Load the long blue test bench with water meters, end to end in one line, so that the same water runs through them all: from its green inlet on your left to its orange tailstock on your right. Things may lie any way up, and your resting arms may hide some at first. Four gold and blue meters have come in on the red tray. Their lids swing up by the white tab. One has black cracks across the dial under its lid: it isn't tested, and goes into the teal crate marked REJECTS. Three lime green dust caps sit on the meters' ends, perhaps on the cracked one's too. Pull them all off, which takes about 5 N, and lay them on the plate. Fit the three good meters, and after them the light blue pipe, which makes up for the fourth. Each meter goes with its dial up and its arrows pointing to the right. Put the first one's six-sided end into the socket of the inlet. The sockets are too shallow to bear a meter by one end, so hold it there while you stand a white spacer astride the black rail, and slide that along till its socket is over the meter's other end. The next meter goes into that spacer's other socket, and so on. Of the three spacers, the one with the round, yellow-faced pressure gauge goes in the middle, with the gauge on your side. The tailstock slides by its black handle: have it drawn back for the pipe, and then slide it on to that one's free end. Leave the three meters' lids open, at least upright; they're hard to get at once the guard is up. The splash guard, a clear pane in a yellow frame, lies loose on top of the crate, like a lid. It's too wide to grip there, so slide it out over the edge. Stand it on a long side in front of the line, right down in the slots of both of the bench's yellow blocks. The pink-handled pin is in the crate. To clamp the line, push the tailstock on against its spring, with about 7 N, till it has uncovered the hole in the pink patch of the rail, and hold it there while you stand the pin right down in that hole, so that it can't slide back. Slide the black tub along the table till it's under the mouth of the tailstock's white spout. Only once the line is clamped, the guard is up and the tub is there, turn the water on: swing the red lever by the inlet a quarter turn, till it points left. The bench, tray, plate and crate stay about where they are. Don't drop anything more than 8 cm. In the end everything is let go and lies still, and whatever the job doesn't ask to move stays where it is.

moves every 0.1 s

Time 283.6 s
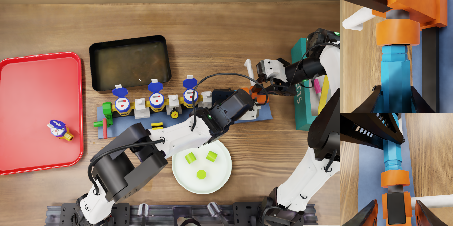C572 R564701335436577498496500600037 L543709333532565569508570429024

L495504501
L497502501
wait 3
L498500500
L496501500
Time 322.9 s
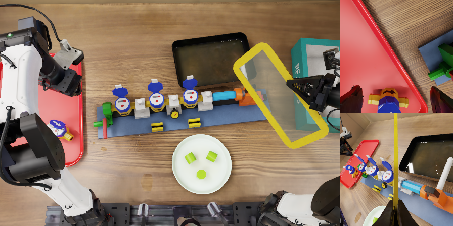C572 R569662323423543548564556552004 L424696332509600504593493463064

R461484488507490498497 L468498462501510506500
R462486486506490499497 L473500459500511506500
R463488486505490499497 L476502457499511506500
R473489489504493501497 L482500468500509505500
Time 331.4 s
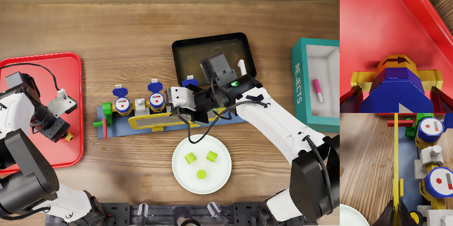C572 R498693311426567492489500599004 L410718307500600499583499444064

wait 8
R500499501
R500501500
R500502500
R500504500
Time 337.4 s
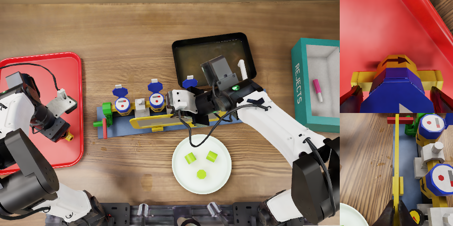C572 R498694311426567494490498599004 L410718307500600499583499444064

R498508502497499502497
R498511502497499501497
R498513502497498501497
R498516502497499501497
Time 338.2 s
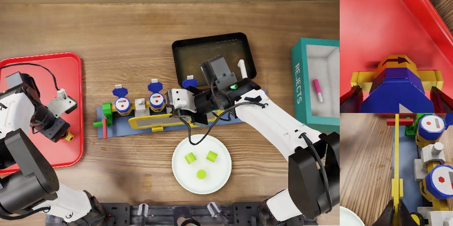C572 R497696312425565492489500599004 L410718307500600499583499444064

R502515500
R502515500
R502515500
R502515499
R502513499
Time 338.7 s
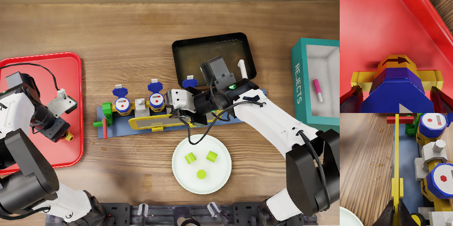C572 R497698312425565491489500599004 L410718307500600499583499444064

R502508499
R502505499
R501503499
R501502499
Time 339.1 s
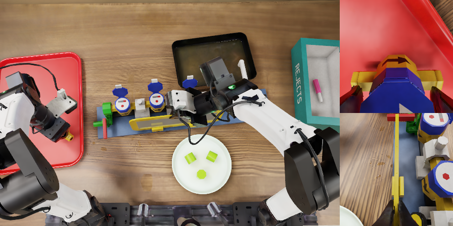C572 R497699312425565491488501599004 L410718307500600499583499444064

R501502499
R501502499
R501502499
R501502499
R501502499
R501502499
R501502499
R500502499
R501502499
R501502499500500500539 L500500500501500500469
R501502500500500500539 L499500500501500500469
R500500501501500500523 L500500499501500500486
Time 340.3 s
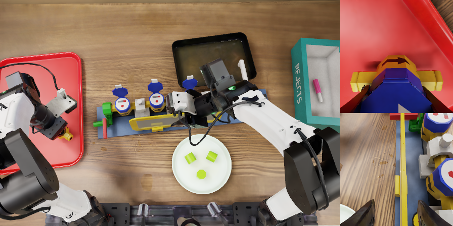C572 R498700310425565490488502599041 L410718307500600500583500444044

R499498504 L501500498500500500490
R499498504 L501500498500500500490
R499498503 L501500498500500500490
R503492504 L502485501502502501490
R506487504 L503470503503504502490
R509481505 L502456507506505503490
R507478507503500501500 L498457514508505505490
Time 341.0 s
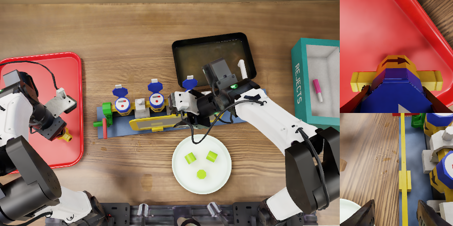C572 R500700309426566487489507599041 L411712306500600500582500443044

R509464511506500502500 L511450510508510504490
R511451514509501503500 L527444500504515502490
R516447518511503502500 L534456493503517502490
R519449518512505501500 L533472494504517502490
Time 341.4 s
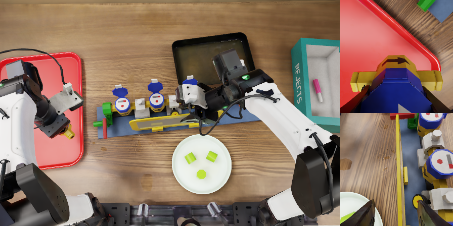C572 R505691312427567490492506599041 L419698305499600503573503431044

R521456518510507499500 L534488485499516500490
R517467514509506498500 L526497483497512499490
R522471514506509497500 L528498482497513499490
R531473514502512495500 L533496484499516500490
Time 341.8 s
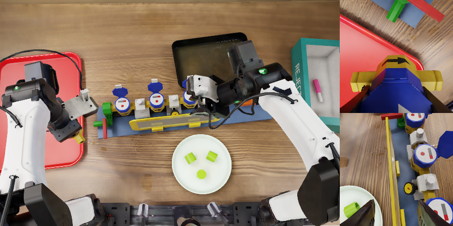C572 R513684314428570496500506600041 L429696301499600501561501421044

R533473515502514495500 L536494484499517500490
R535474517503515494500 L536495483500516500490
R537476516501516493500 L537498482499515499490
R535478515501516493500 L534499482499513499490
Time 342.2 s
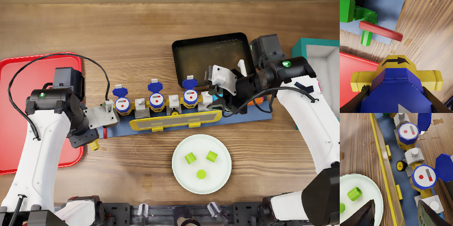C572 R525681318433574503516510598041 L442694297499600502543502410044

R536483516500516493493 L535501483499513500490
R539487516498516492493 L537502482499514500490
R537489516498515493500 L534503483498513500490
R537490517499515492500 L533507484498512500490
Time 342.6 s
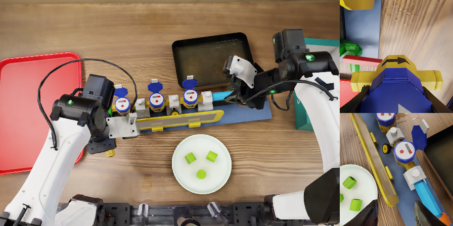C572 R537679322440579510533513594035 L455695292499600501525501403044

R538493516498515492500 L535511486498513500490
R538493515497515492500 L534512486498513500490
R540494515497516492500 L535513488498513500490
R541494515497516491500 L535515485497513501490
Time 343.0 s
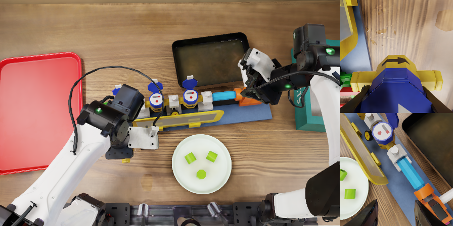C572 R549679325447584515548515586035 L467698289500600501505501400044

R539495514497515491500 L533516485497512501490
R540496515497516491500 L530519485497512501490
R543498515496517491500 L529523485498512501490
R540498513497516492500 L524523486497511501490
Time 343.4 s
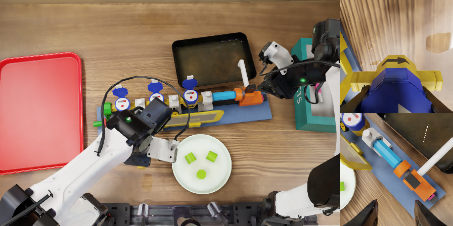C572 R562679329456588518563516576035 L479704285500600501488501401044

R541499513496516491500 L513527488497506502490
R542500513496517491500 L506531492497503501490
R539499513497516491500 L502529493497501502490
R541501512496516491500 L498526494497499502490
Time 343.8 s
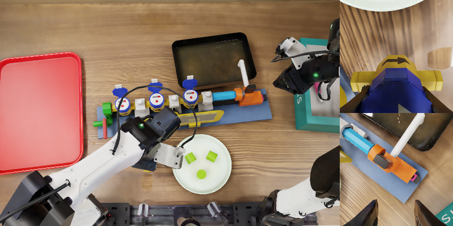C572 R574681332465592519575515565035 L482712284500600501483501401044

R543502513496517490500 L496524497497498502490
R540502512496516491500 L494521497497497502490
R540504513497516491500 L495514496497498502490
R542503516498517490500 L495507496498498501490
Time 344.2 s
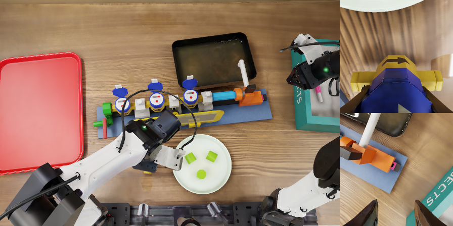C572 R585684335475595519585513552035 L482717284499600500483500401044

R542503515498517490500 L497504498
R544506516498518489500 L497504497
R545508515497518489500 L497503498
R541507513497517490500 L496503498
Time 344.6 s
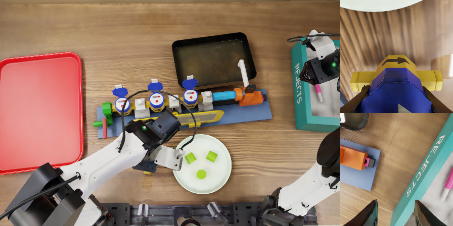C572 R597689339485597517593508537035 L482718284499600500484500401044

R542509512497518490500 L497503498
R543510513497519490500 L498502498
R540508512497517490500
R541512512497518490500
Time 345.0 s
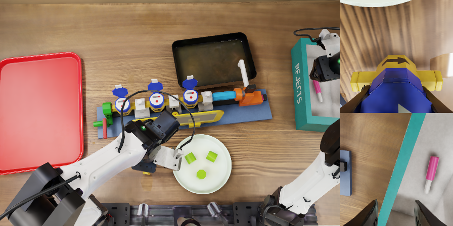C572 R608695342494599513598503521035 L481718283499600500485500401044

R540512512497518489500
R539512511497517489500
R532513507497515491500
R526511505497512493500
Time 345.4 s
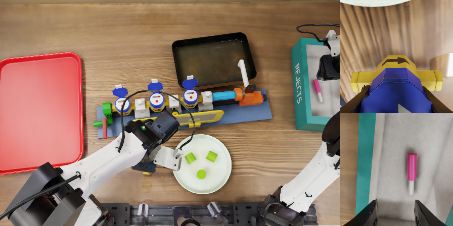C572 R617702344502600508600498507035 L481718283499600499485499401044

R521509503498510494500
R518506504499508495500
R516504504499507495500
R514503504499506495500
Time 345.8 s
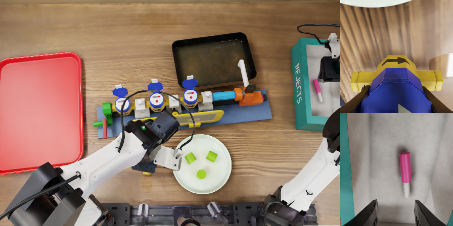C572 R619706344503600505600497501035 L481718283499600499485499401044

R514503504499506495500
R514501504500506495500
R514501504500505495500
R513500504500505496500
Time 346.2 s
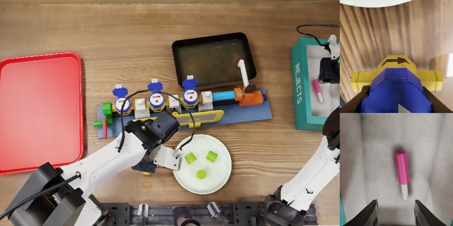C572 R621709343504600502600496498035 L481718283499600499485499401044

R512498505501504496500
R511496505501503496500
R510495504501503496500
R509494504502502496500
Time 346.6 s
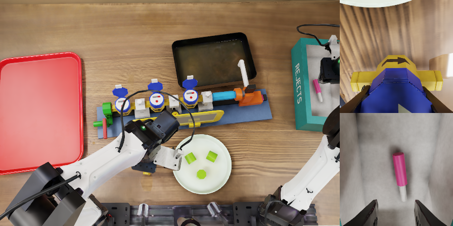C572 R621709344504600502600496497035 L481718283499600499485499401044

R509495504501502496500
R509495503501502496500
R508495503501502497500
R505497501
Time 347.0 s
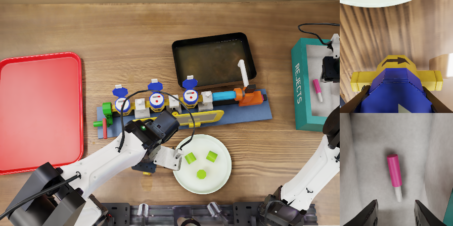C572 R623708344507600503600493495035 L481718283499600499485499401044

R503499501
hold
hold
hold
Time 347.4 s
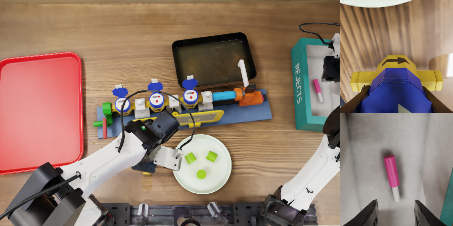C572 R624708345507600503600493494035 L481718283499600499485499401044

hold
hold
L500500500500500500517
L500500500500500500517
L500500500500500500511
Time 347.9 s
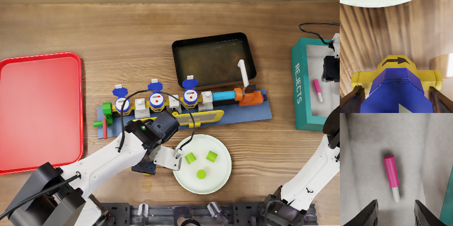C572 R624708345508600503600493494035 L481718283499600499485499401060

hold
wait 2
R498506500498500500500 L503486503501500499500
R498513500496500500500 L506471506503500497500
R497518500494500500500 L511458512506500495500
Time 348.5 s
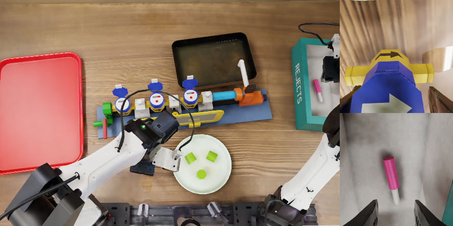C572 R624710345507600501600493494035 L480715282497600497485497401060

R498522499492500499500 L515448516507499491500
R498522499492500499500 L513446513505498491500
R497516500493500499500 L510456509504498492500
R498513500494500499500 L519460514503499489500
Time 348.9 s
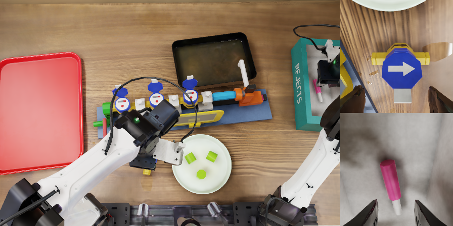C572 R624718344506599492600493494035 L482702285503600500487500401060

R498511501496500498500 L526462518502499486500
R498510501496500498500 L528464520501499486500
R497509501496499499500 L531468521500499485500
R497508501497499499500 L533471522500498484500
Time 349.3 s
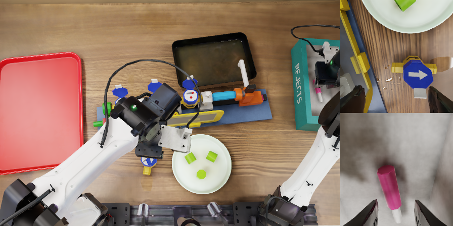C572 R624721344507599488600493494035 L490693291516599501490502400060

R497508501497499499500 L535469524502498483500
R497505501 L529474518502498486500
R497506501 L531474520502498485500
R497506500497499499500 L534474523501497484500
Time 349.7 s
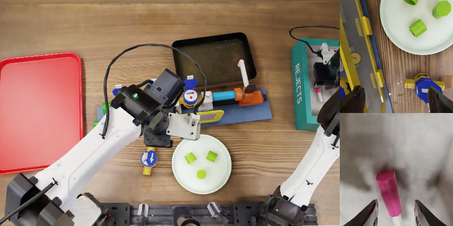C572 R624723344507599487600492494035 L497688296527596501492504400060

R497508501497499499500 L539472527501497482500
R497507501 L530477519500498486500
R496504500 L530479518500498486476
R497500501 L534479522500497485476
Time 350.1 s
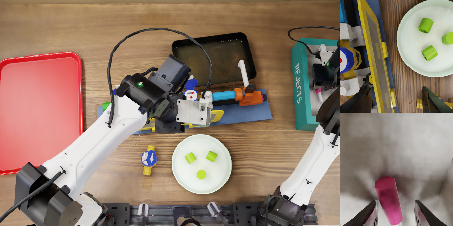C572 R624725344507599484600492494035 L508683304541591503496505400042

R497499501 L540477527501497483489
R497499501 L529481518500498487500
R497500500 L529483517499498486500
R497500500 L533482522500497484500
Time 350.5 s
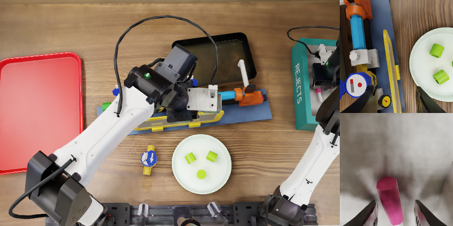C572 R624725344507599484600492495035 L517680310553585504499506400036

R498500500 L539482527500497482500
L528485517499498488500
L530487514498499488500
L537487516500499485500
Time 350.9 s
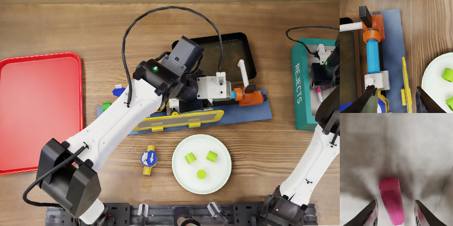C572 R624725344508598484599491495035 L526679317563577506503506400036

L545488518500500483500
L535491509498500488500
L532500508496500489500
L534505510496500488500
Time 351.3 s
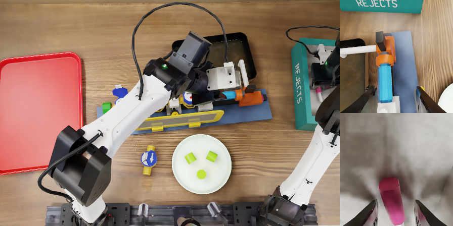C572 R624725344508598484599491495035 L535680323572569508505506400036

L534513511495499488500
L526514504494500491500
L522513501494500493500
L520512501495500493500
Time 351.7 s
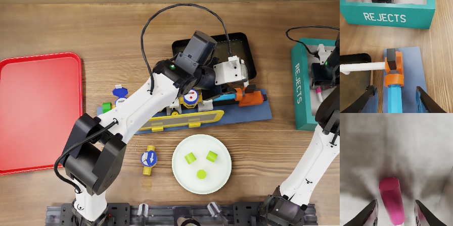C572 R624725344508598484599491495035 L544684330580559509509504400036

L520513501496499494500
L517514499495499495500
L514513497496500496500
L512510497496500497500
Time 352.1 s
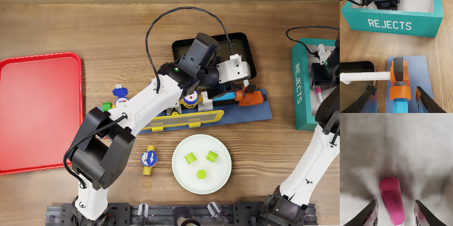C572 R624725344508598484599491495035 L547687332583554511511503401036

L511510497497501498500
L512509497497501498500
L512508497498501497500
L512507498498501497500
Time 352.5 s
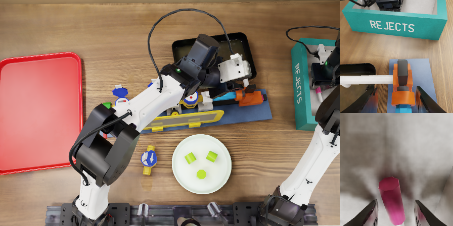C572 R624725344508598484599491495035 L549689334585552512513502401036

L510506495498501498500
L508506494497502500500
L507505493
L507503493
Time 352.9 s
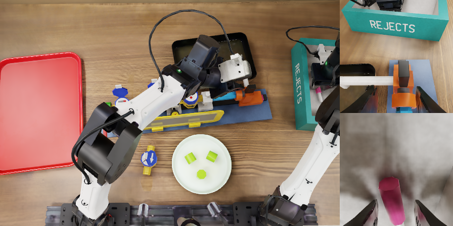C572 R624725344508598484599491495035 L550690334585552511513501401036

L507501494
L507500494
L506499495
L504498498
